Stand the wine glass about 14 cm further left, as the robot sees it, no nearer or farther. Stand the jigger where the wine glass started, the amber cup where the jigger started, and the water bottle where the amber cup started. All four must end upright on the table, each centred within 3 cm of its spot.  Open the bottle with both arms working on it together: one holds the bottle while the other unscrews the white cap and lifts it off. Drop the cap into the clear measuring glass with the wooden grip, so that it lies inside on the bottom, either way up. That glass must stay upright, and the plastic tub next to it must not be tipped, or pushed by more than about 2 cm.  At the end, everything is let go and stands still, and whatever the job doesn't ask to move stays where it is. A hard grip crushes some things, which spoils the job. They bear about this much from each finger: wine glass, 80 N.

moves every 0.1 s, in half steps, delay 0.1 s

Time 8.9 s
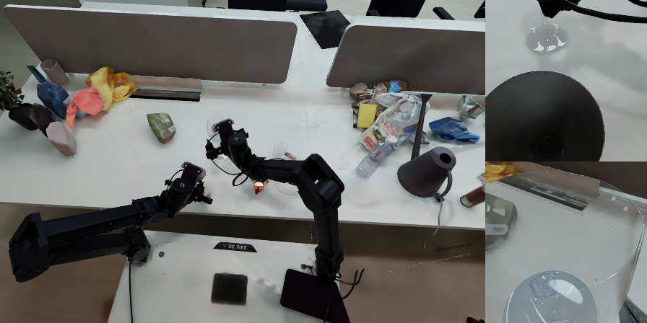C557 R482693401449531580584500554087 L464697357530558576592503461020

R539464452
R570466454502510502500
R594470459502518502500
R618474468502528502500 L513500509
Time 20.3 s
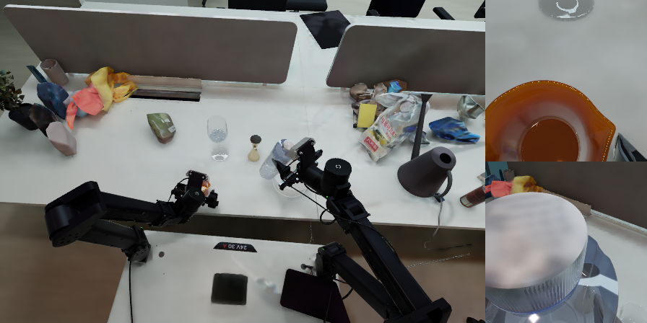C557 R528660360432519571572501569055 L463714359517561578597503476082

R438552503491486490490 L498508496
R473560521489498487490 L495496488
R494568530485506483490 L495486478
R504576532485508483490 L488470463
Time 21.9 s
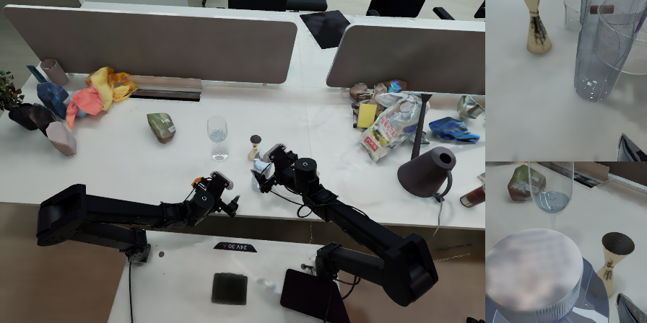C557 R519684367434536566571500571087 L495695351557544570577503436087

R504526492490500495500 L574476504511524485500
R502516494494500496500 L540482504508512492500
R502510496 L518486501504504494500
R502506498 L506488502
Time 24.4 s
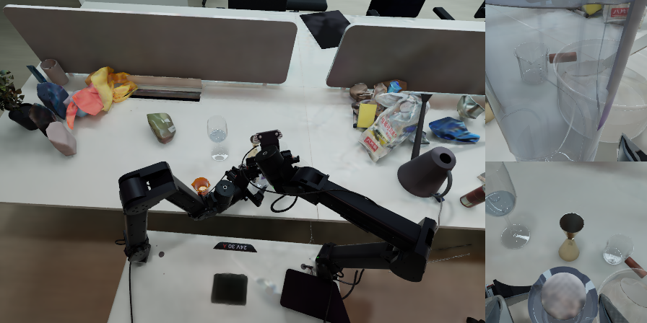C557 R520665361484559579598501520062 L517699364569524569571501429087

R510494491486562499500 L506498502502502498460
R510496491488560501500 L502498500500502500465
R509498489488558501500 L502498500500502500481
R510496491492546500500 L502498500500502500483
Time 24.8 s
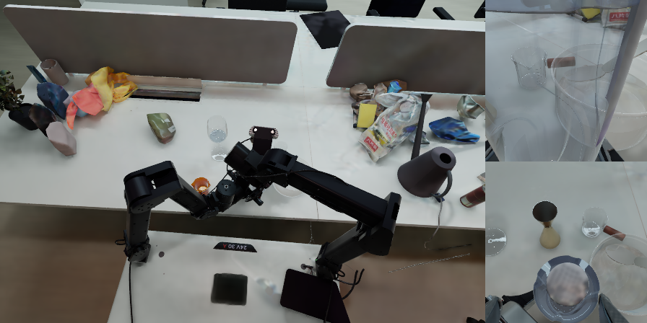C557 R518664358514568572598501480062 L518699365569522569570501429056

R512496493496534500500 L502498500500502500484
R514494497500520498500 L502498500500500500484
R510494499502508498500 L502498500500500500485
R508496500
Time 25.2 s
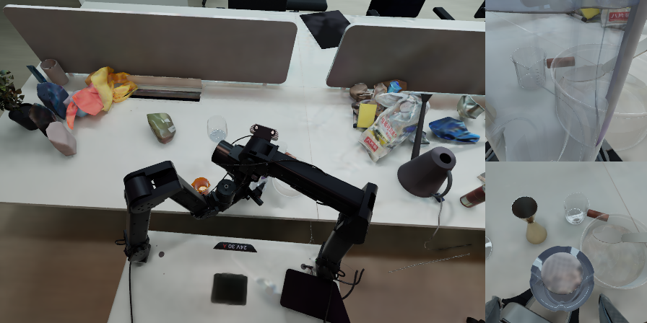C557 R518664357523570567594501466062 L518699365569523568570501429056

R506494502
R506494502
R506494502
R506494500
R504496500
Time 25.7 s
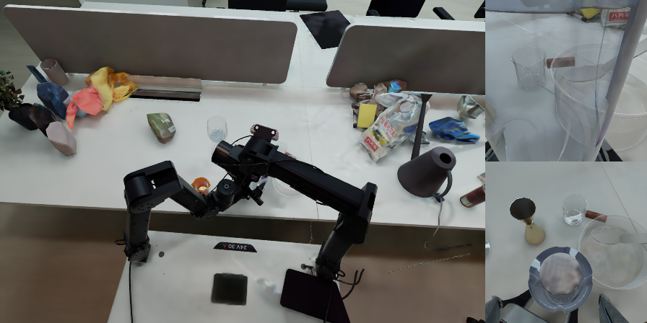C557 R519664357524570568594501466062 L518699365569523568570501429056

hold
hold
hold
R507506510
R513512517
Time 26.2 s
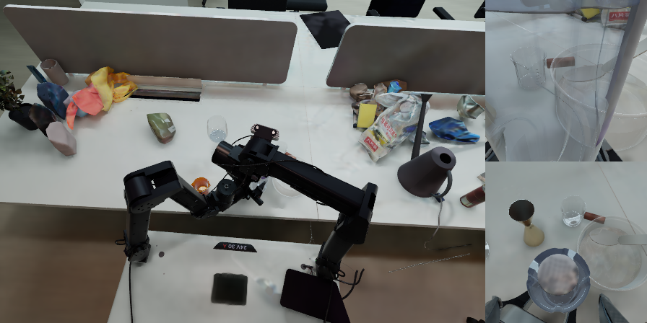C557 R519664357525569568594501465062 L518699365569523568570501429056

R515522527
R514532529
R505530524
R499526516
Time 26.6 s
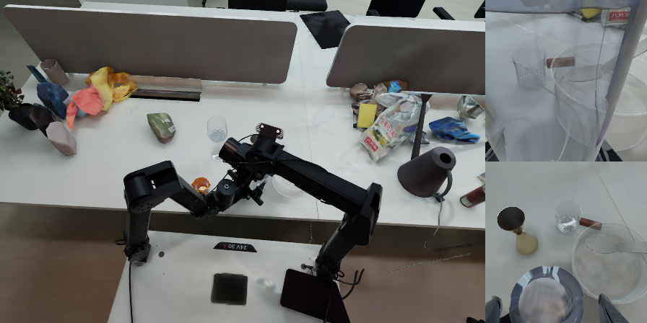C557 R523668361526568568593500464062 L518699365569523568570501429056

R494516506498498502460
R494508502498498502460
R494504500498498502470
R496504500496498502485
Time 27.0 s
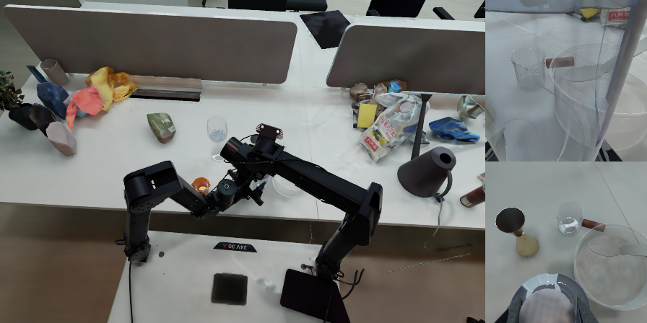C557 R523670363526568569593501465032 L518699365569523568570501428056

R496506500496498502485
R496506500496498502485
R494504498498490500490
R496504498498482500490
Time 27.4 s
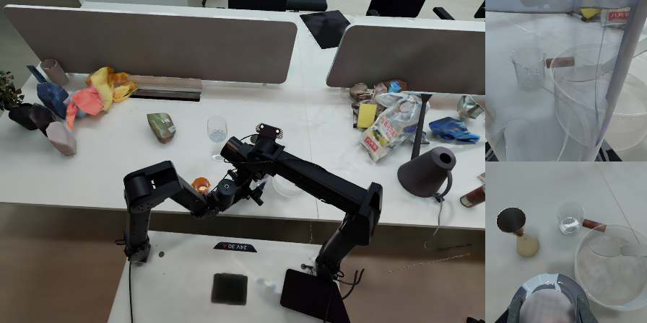C557 R523670363524568569594501466032 L518699365569523568570501429055

R496504498498466500490
R494504500496454500490
R492504500496444500490
R490504501498440498490
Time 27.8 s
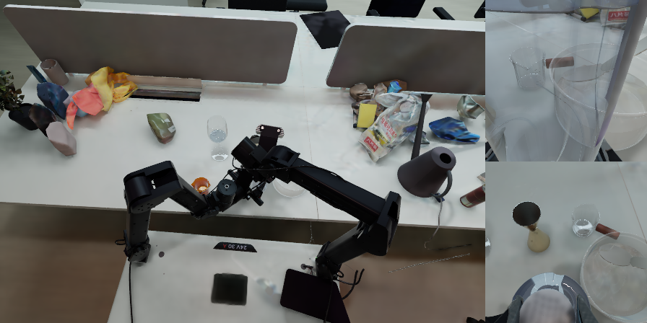C557 R523670364506569572599502490032 L518699365570523568570501428055

R490504499498438496490
R490504499498436496490
R492504498500436496490
R492504496500436496490
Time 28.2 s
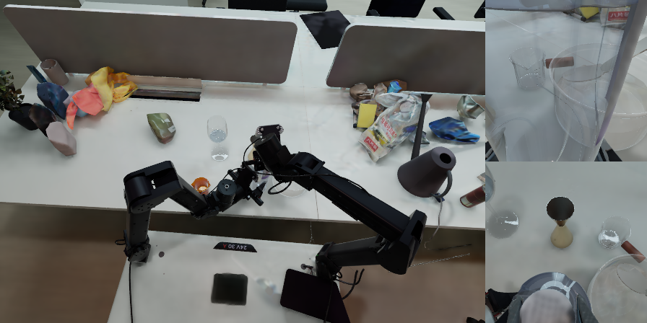C557 R523670364482569570597503523032 L518699365570523568570501428055

R494504496500436496490
R494504496500436498490
R494504496502436498490
R496504496502438498490
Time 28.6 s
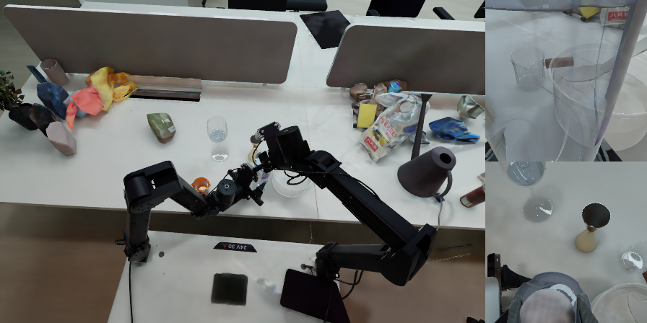C557 R522670365456569557581503559032 L518699365570523568570501428055

R498502496502438496490
R498500494502438496490
R498498494502438498490
R500498496502440498490
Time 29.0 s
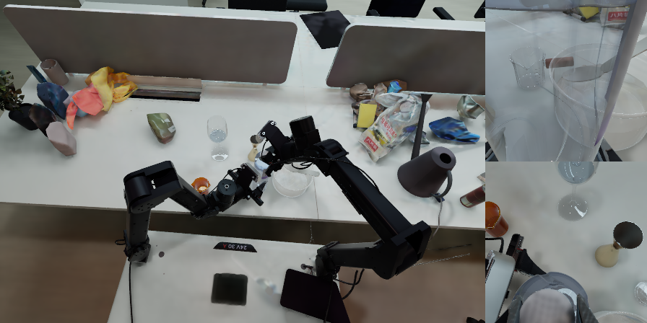C557 R521669366438569536553503585032 L518699365570523568570501428055

R502498496502444498490
R502498496502446498490
R502500498502458500490
R504500498502468500490
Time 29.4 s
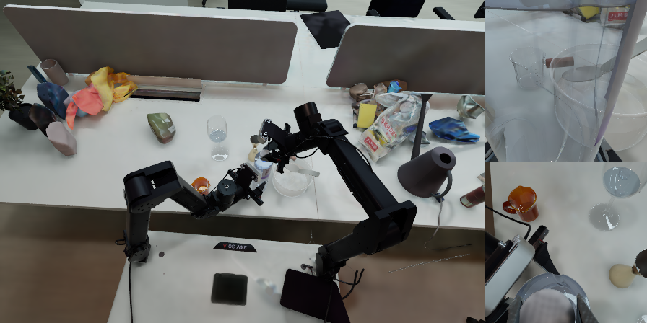C557 R519668366429569511517503598032 L518699365570523568570500429055

R504496500502482498490
R504490500500492498490
R504478502
R502470502
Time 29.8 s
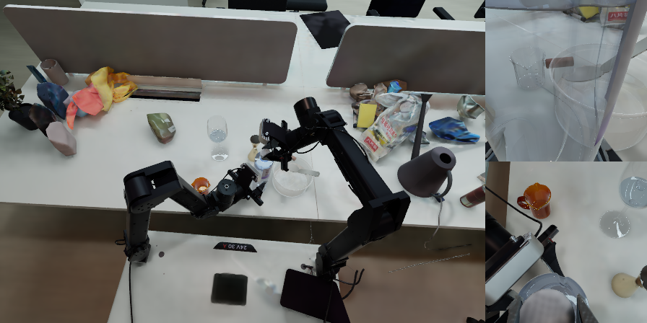C557 R520666366429570506509502600032 L518699365570523568570501428055

R500472500
R498476498
R498488496
R498496496
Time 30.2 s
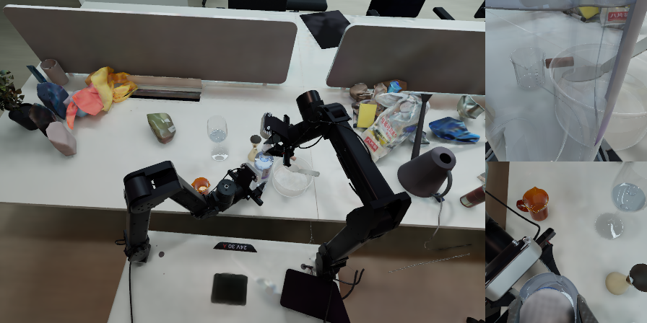C557 R520662367429570506510501600032 L518699365570523568570501428055

hold
hold
hold
R504498506498506502490 L498500500500500500533
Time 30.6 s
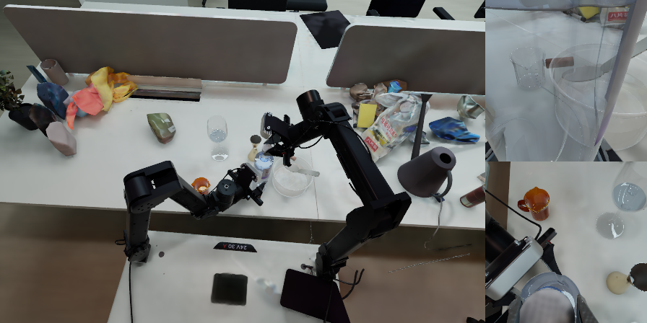C557 R520662366429570506510502599032 L518699365570523568570501428055

R513498511500514502490 L498500500500500500533
R529496522500528502490 L500504498500502500524
R542494534502538502490 L500508496498502502507
R553508545502546502490 L500508496
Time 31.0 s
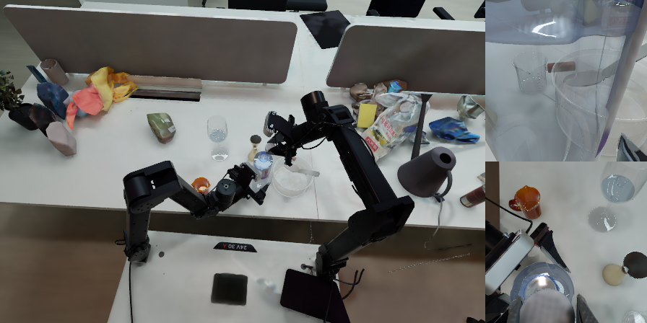C557 R524662368430570513521502598032 L518697365569521569571500429086

R555524551500550502490 L500510496
R557546559500554502490 L491506488498502506500
R555560563502554502490 L481500481496502506500
R554574567504556502490 L462486464492500508500
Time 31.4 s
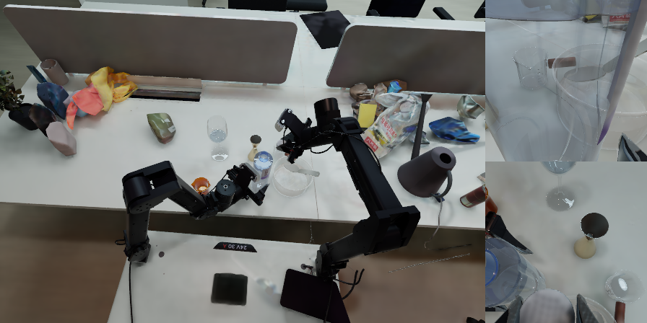C557 R536669376438571533550503587032 L517698364569523569570501429087

R554580571506556502490 L447478451491500511500
R552578569506552502490 L445476447489500513500
R550572567506550502490 L445480453487498515500
R537554552506538502490 L460490466489498513500
